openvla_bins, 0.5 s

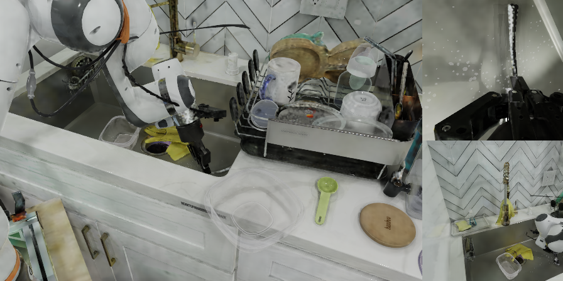R -15 91 1056, 32 88 36, 42 21 -88, 4. Camera 562, 0 -77 -64

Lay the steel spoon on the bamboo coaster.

106 74 88 131 164 160 1
